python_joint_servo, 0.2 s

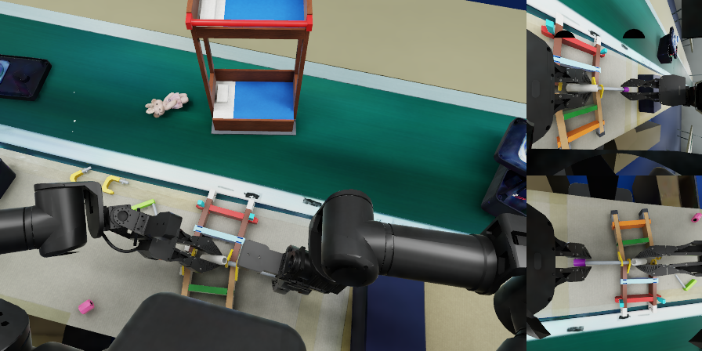R joints -78 -42 92 -134 -95 74 -20, 240 -53 47, -1 21 -98, 100 -1 -1, 20. L joints -50 84 -87 -134 35 15 -28, 239 105 46, 3 -71 -71, -100 -3 0, 19. Camera 126 -43 881, 38 10 -92, 25 -97 0
right.servo_j([-1.357, -0.726, 1.602, -2.343, -1.655, 1.284, -0.349])
right.gripper.move(0.020)
left.servo_j([-0.880, 1.459, -1.518, -2.335, 0.612, 0.264, -0.495])
left.gripper.move(0.019)

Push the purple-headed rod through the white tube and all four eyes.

right.servo_j([-1.343, -0.724, 1.597, -2.350, -1.628, 1.267, -0.344])
right.gripper.move(0.000)
left.servo_j([-0.880, 1.460, -1.518, -2.335, 0.613, 0.262, -0.496])
left.gripper.move(0.000)
